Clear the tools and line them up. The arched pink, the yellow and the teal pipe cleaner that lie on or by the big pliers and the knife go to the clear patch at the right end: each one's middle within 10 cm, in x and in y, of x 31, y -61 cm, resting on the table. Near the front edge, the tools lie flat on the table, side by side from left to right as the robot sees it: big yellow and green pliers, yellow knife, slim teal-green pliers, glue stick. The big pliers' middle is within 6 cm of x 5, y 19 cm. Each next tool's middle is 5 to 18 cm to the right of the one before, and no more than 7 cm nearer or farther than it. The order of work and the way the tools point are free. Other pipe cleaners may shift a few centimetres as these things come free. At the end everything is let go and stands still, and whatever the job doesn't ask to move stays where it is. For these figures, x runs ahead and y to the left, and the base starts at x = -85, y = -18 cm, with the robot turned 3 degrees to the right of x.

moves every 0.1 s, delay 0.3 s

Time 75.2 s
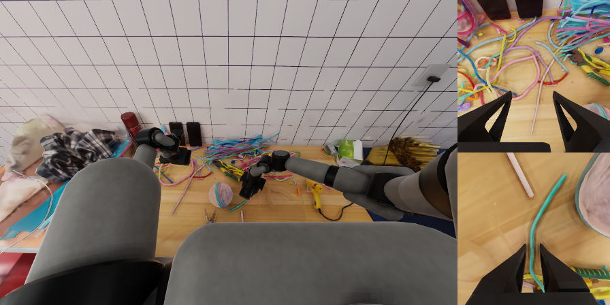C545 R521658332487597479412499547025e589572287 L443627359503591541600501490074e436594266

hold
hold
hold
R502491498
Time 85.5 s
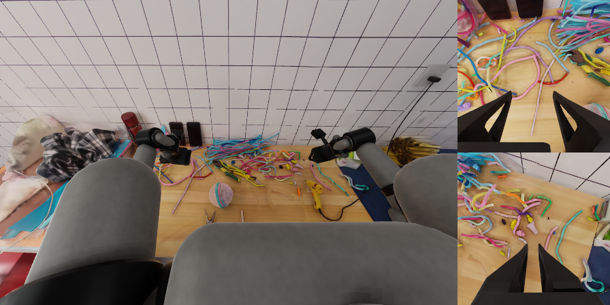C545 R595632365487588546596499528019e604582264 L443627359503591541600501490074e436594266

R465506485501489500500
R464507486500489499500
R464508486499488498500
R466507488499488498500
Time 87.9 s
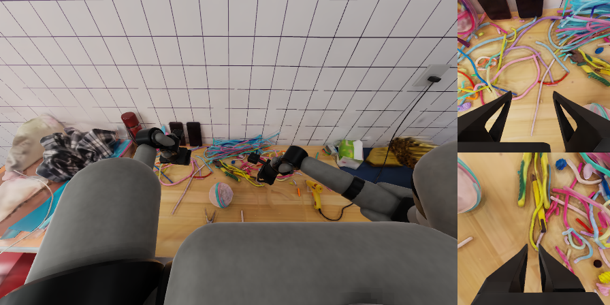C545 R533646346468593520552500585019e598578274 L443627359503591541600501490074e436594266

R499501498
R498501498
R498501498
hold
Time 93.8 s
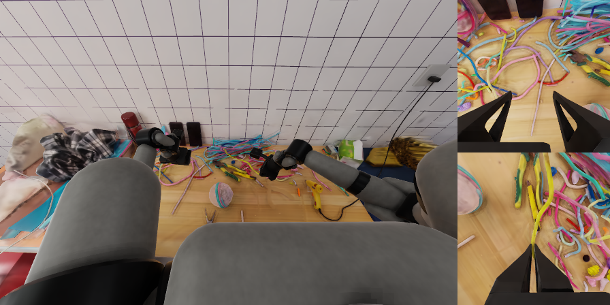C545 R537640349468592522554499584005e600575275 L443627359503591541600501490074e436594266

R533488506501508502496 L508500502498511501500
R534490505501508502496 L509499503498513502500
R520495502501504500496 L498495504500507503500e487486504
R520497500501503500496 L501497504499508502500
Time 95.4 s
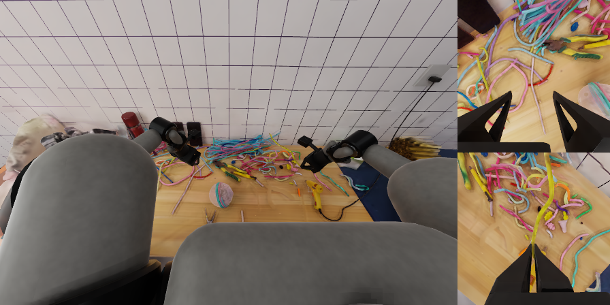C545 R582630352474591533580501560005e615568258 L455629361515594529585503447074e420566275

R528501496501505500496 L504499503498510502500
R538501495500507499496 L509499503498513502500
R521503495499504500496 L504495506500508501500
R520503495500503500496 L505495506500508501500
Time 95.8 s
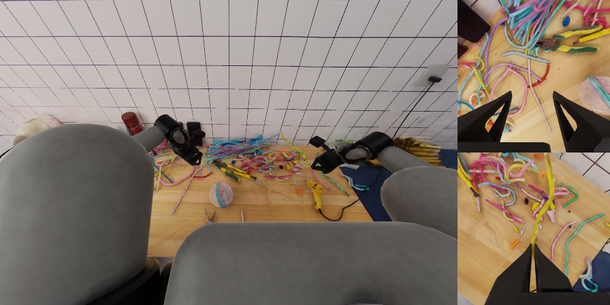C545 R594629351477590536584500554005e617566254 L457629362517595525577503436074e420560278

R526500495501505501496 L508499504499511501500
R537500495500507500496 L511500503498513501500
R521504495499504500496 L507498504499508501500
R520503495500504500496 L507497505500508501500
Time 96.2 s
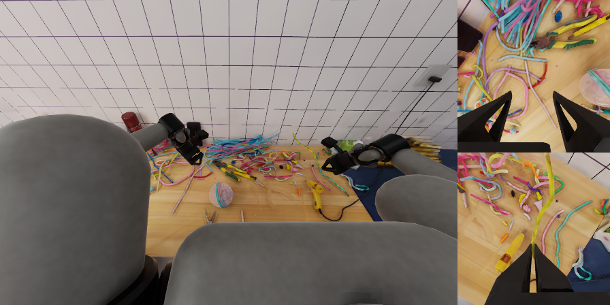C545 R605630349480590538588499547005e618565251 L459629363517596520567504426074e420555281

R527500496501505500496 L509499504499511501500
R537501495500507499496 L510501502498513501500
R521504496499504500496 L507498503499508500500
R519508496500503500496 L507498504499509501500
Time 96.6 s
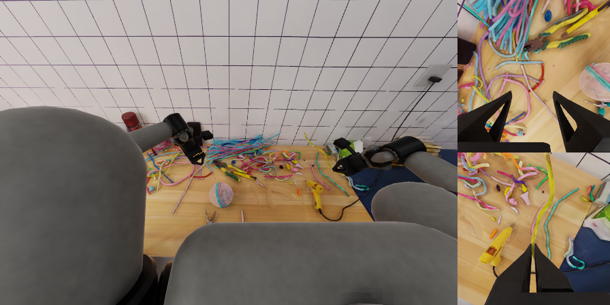C545 R616630347483590539592500540005e619564248 L462630364518597516557503418074e422552284

R524512495500505499496 L508501503498512502500
R532518490499507499496 L511501503498513501500
R523524490499505499496 L514500504499513502500
R514533488498503499496 L514502504500514503500
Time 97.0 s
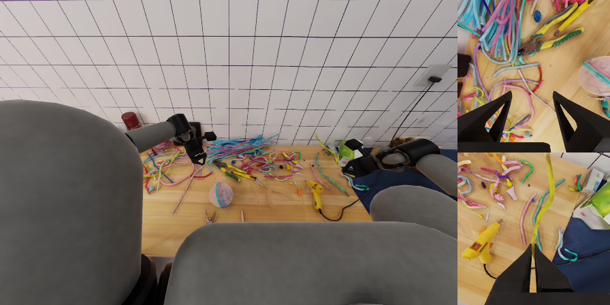C545 R626632346486591540595501533005e619565247 L464630364519598511545502411074e424550286

R508536488497503500496 L516503504500514503500
R509531493498503499496 L517505504500516504500
R509525499 L519506505501518505500
R504519502 L523508505501519505500
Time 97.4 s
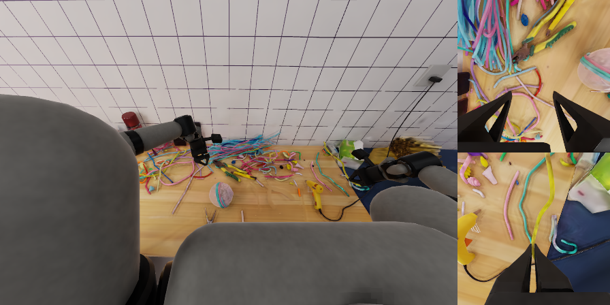C545 R635643340489592537597502525005e618567246 L469632365517598506527501404074e428549289

R501516501 L523509505500520505500
R499510504 L522510504500520506500
R500508505 L521511504501519506500
R499504504501500499520 L522511503500520505500
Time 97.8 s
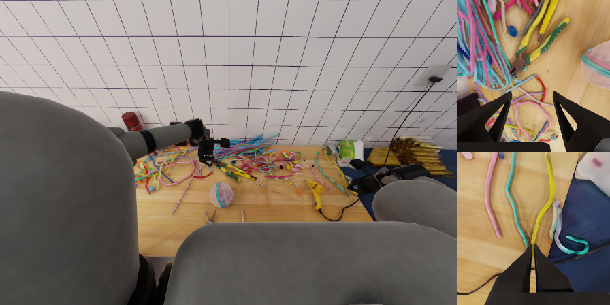C545 R638654338490593536597501523005e616571248 L476635367512599504503504400074e433550293

R498500503501500499520 L521511503500520505500
R499485501501499499517 L521511504500519506500
R499473499 L522511504500519506500
R502466498 L519509502500517505500
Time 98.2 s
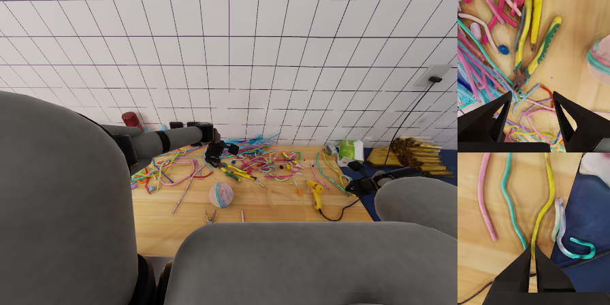C545 R638657338491593536597501522014e615572248 L484640369505600503476504403074e440552297

R501473495 L514506501500512503500
R498481493 L508505501500509503500
R498486493 L505504501500507503500
R497489496 L505504500500506502500
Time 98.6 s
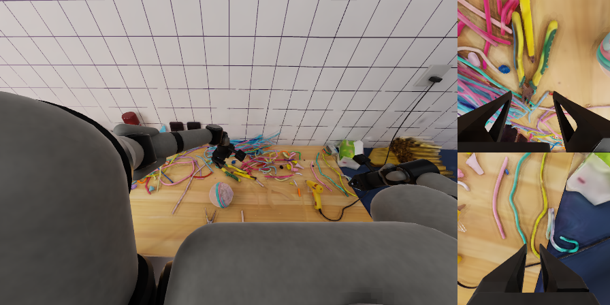C545 R639645339491592539597500523024e617568246 L492644371499600503454502411074e448554301

R497491497 L503502499500503501500
R497492497
R498492498
R498494498
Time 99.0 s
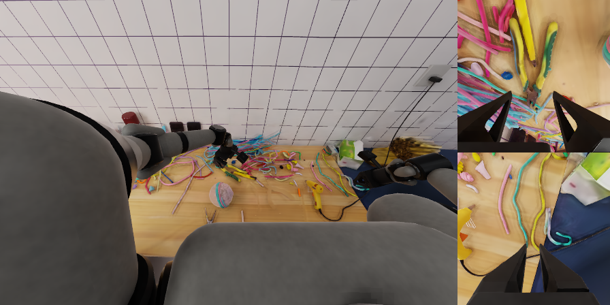C545 R639639337492592538597499523024e618567243 L494646371497600504446501416074e450554302

R498494499
R498493499
R498493499
R498496499
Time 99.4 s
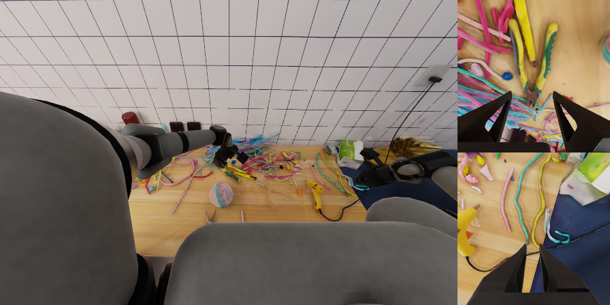C545 R639636337492592538597499523024e618566242 L494646371496600504446501416074e451554302

R497500499
R497500500
R498500500
hold
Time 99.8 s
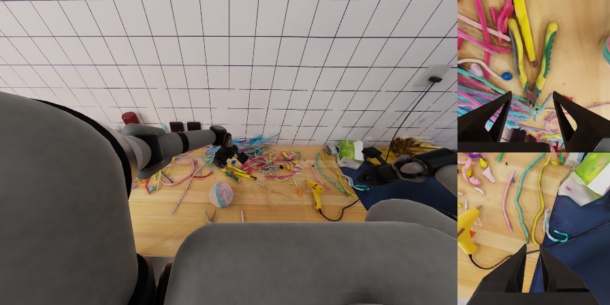C545 R639634337492592538597499523024e619566241 L494646371496600504446501416074e451554302

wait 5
L500511500
L500522501
L503526500
L507522500
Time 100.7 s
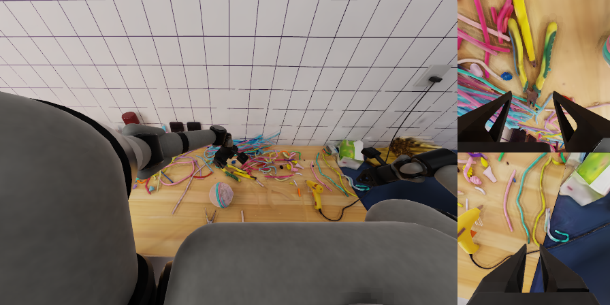C545 R638634336491592537597500523024e618566241 L494646371495600504446501416074e451555302

L508513503
L507509502
L506503502501500498460
L506501501500501498460
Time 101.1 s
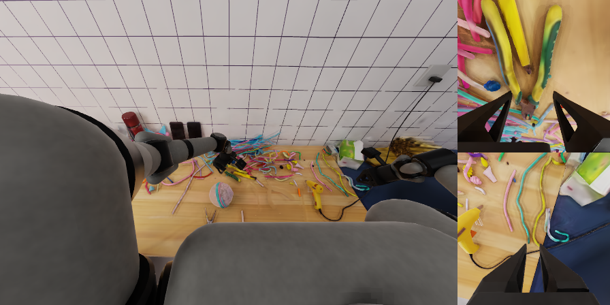C545 R638634336491592537597500523024e619566241 L492656370493600502446498416074e455559302

L504499502500500499460
L504499502501500499460
L504499502501500499460
L504499502501500499460
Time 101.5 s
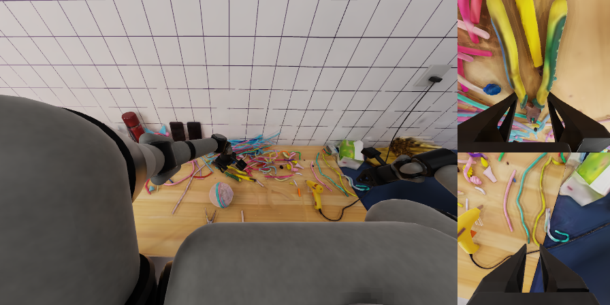C545 R638634336491592537597500523024e619566241 L493658371494600502445499416052e456560302

L509496497498500496490
L514492494496500492490
L515488492495500490490
L513486492495500491490
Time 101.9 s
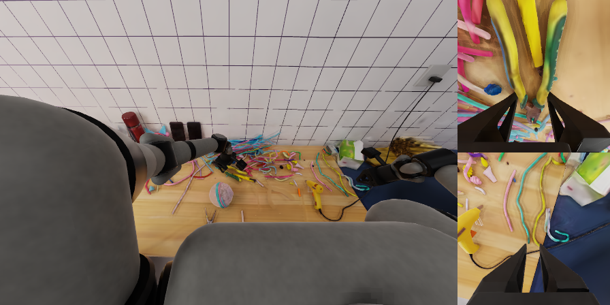C545 R638634336491592537597500523024e619566241 L493658371494600502445499416052e456560302

L501478495496499495490
L496470498
L494464501
L493463503
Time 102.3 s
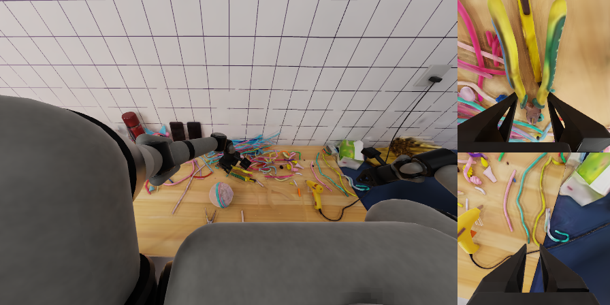C545 R638634336491592537597500523024e619566241 L500655367506600496445500417052e454560302

L493476502
L493489502
L495497500
L497497499
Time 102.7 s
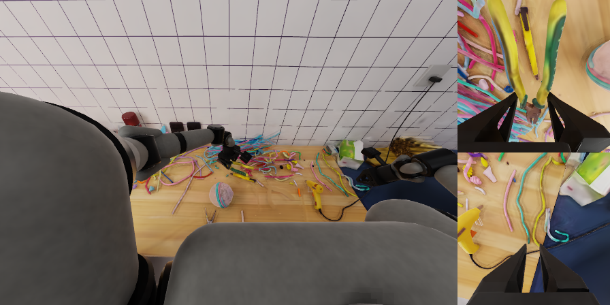C545 R638634336491592537597500523024e618566241 L500643366508600496444501417052e449555301

L498497499
L498497499
L498497501
L499497501
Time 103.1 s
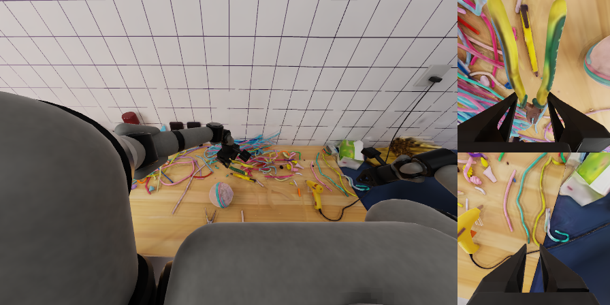C545 R638634336491592537597500523024e618566241 L499642367508600496445500417052e448553301

L499498501
hold
hold
hold
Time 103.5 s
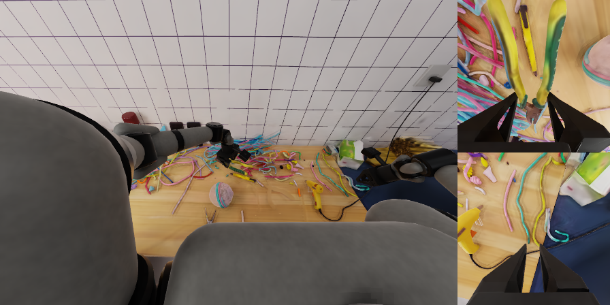C545 R638634336491592537597500523024e619566241 L499642366507600495445500416052e448553301

hold
L489493495501504501490
L479486490501508501490
L468482489501511501490
L464483489501511501490
L465483487501511501490
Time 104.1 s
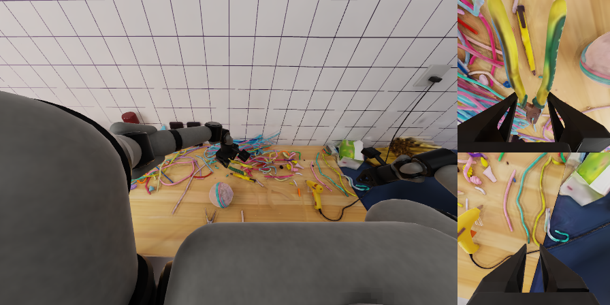C545 R638634336491592537597500523024e619566241 L497640365507600495442500418052e445551300

L479489491501507501490
L480491490501507500490
L475492486501510500490
L470489483502513500490
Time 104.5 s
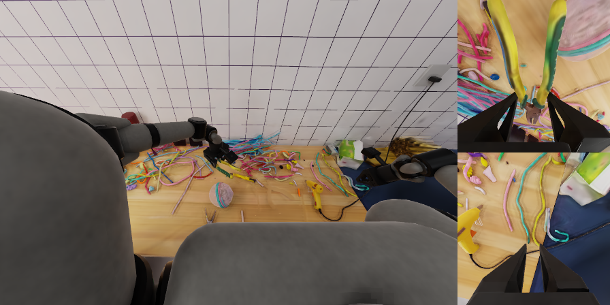C545 R638634336491592537597500523024e618566241 L484634360504600495431499427052e435544295

L474494491502507501490
L476498489502507501490
L476500484502510500490
L472499479502512499490
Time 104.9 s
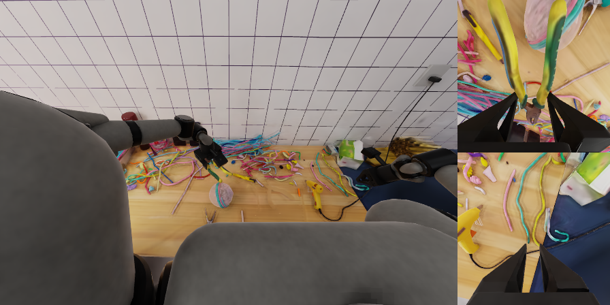C545 R638634336491592537597500523024e618566241 L475631354503600494423499436052e429539290

L474501487501506501490
L477504486501506501490
L478507481502510500490
L475509476501512499490
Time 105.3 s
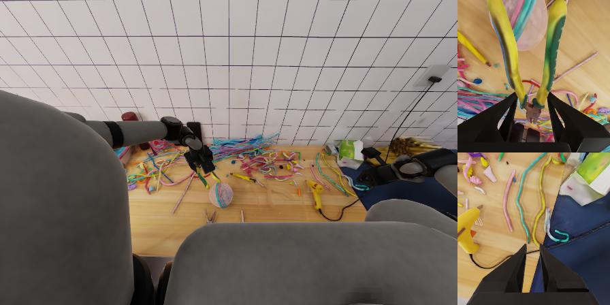C545 R638634336491592537597500523024e618566241 L465631348502600496416500446052e424535285

L476508483500506501490
L479509483500506500490
L480510480501509499490
L475513474501511499490
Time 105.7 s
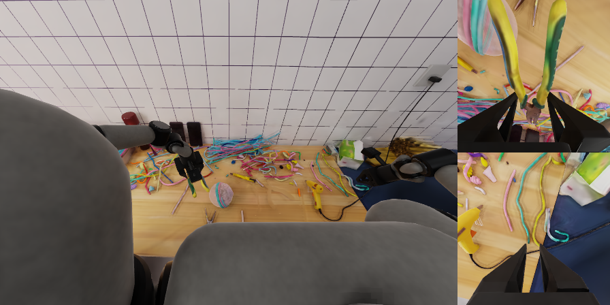C545 R638634336491592537597500523024e618566241 L457633341501600497410500456052e421533280

L479510480500506500490
L480510480499506500490
L480511477500509499490
L474512474500510500490
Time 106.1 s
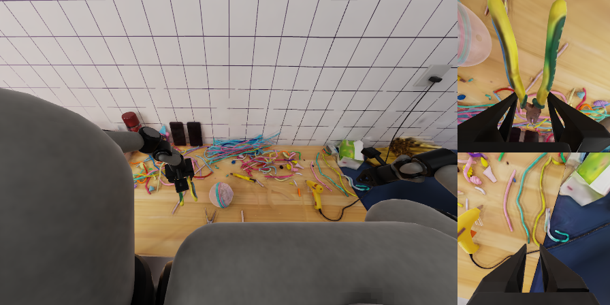C545 R638634336491592537597500523024e618566241 L448636335500600500406500466052e418531276

L479508480500506500490
L482510479499507500490
L481511476500510499490
L473513472500510500490
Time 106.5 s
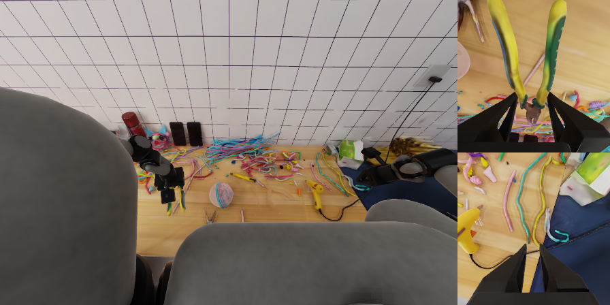C545 R638634336491592537597500523024e618566241 L440639328500600501403500476052e415530271

L479509478499506500490
L481510478498507500490
L482512477499510499490
L478513476499510500490
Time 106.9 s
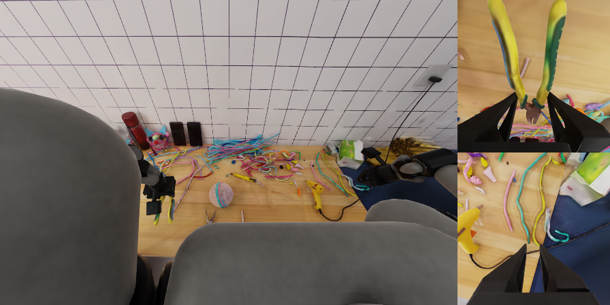C545 R638634336491592537597500523024e618566241 L431643321499600502401500487052e414530268

L481516479499505500490
L490517487
L493516490
L496511492
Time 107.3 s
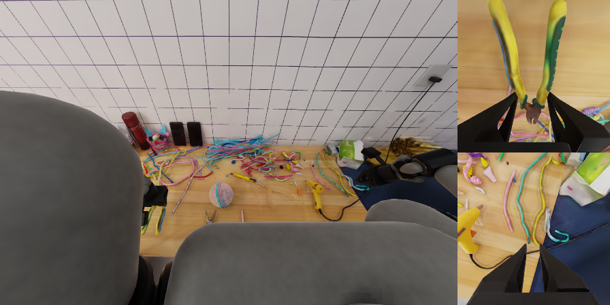C545 R638634336491592537597500523024e618566241 L425647314500600502400500499052e413530265

L499510496
L501510498
L501511497
L503509498
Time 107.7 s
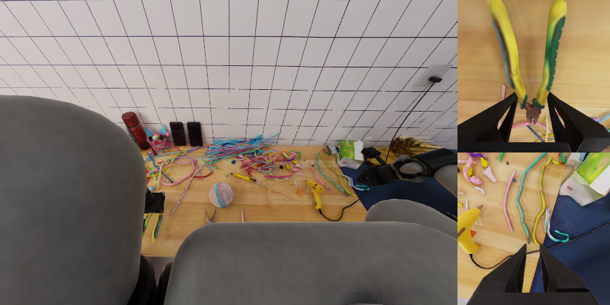C545 R638634336491592537597500523024e618566241 L422652311500600501400500499052e412532265

L502509499
L502509500
L502508501
L502505500500502499514
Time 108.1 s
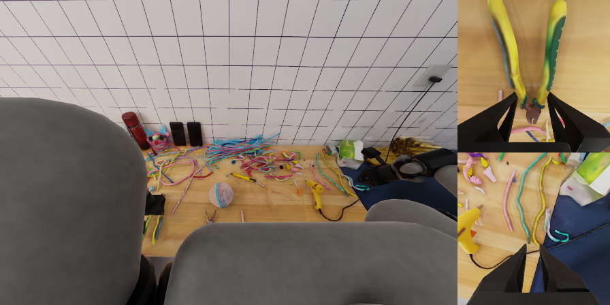C545 R638634336491592537597500523024e618566241 L422655309499600501400499499052e412534266

L502503500500502499511
L501501499500501499510
hold
L501502499
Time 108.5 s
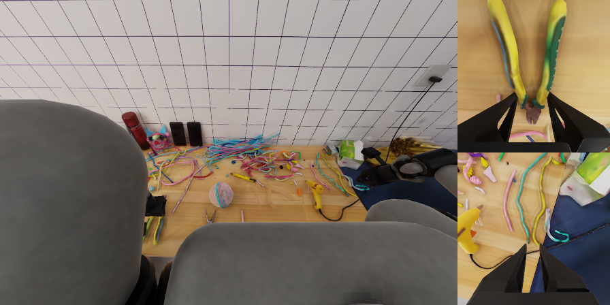C545 R638634336491592537597500523024e618566241 L422657310500600501400500499057e413536266

L501502499
hold
hold
hold
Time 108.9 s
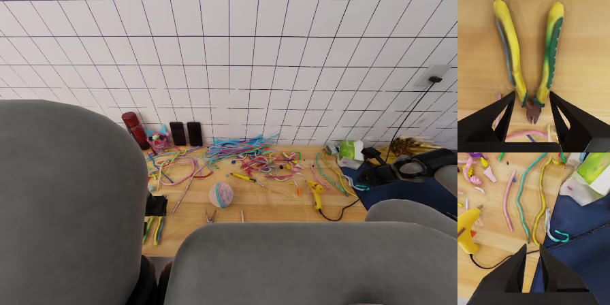C545 R638634336491592537597500523024e618566241 L422657310500600501400500500062e413536266

hold
L501487501
L503473503
L515464513499495500471
L521463521498490502471
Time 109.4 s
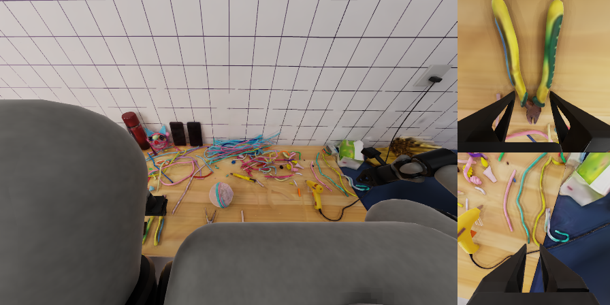C545 R638634336491592537597500523024e618566241 L422657310500600501400500500062e413535266

L528476524498490501482
L529487525499491500500
L531495522498491500500
L518498511499494500500
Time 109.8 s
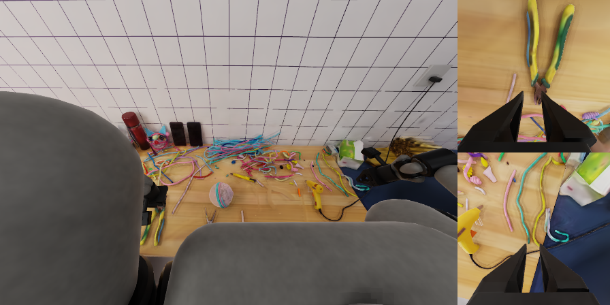C545 R638634336491592537597500523024e618566241 L428645316500600501400500491031e413531266

L517497514500494500500
L522496518499492500500
L529495524498490500500
L521496516499494500500
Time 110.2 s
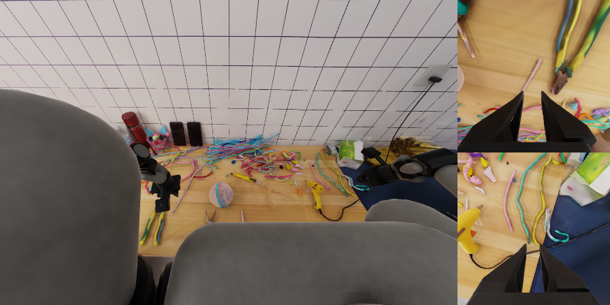C545 R638634336491592537597500523024e618566241 L439643324502600499402501481031e415532271

L518496515499494500500
L521496517498492501500
L528495524499490500500
L522496514499495499500
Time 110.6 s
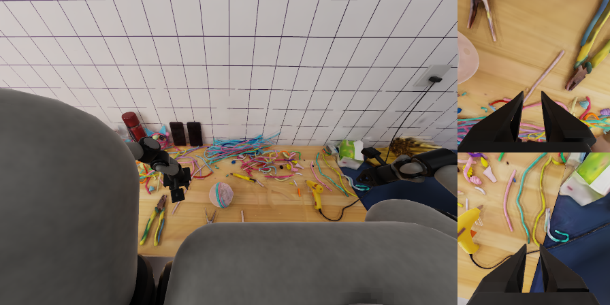C545 R638634336491592537597500523024e618566241 L448642331502600498404502471031e417535276

L521497512498495500500
L522498514498491501500
L531497521499489500500
L524497511498495499500
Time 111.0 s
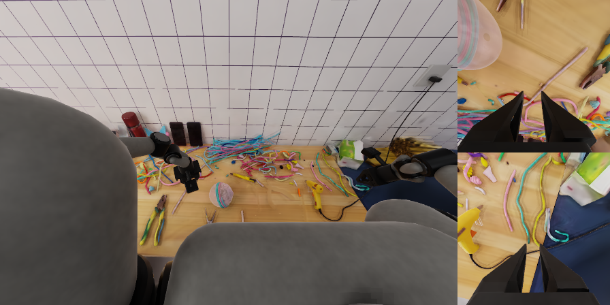C545 R638634336491592537597500523024e618566241 L457641338503600498408502461031e420538280

L524499508498495500500
L525502509497491501500
L533501514497489500500
L540500512498489499500
